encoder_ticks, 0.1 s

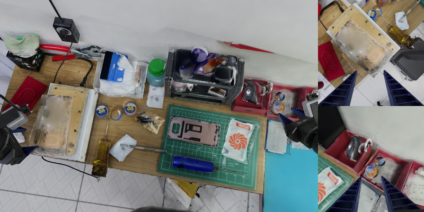R joints -7 -67 12 -96 -87 37 -122, 446 -351 79, 64 38 -67, 51 -86 0, 43. L joints -46 128 -74 -128 128 28 142, 256 370 172, 30 -30 -91, -71 -70 0, 57. Camera 168 9 961, 27 3 -96, 13 -99 0
1964,1291,2184,961,1059,2467,663,43,1521,3504,1204,595,3501,2367,3658,57

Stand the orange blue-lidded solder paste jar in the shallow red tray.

1935,1285,2196,931,1078,2501,718,42,1521,3504,1204,595,3501,2367,3658,58
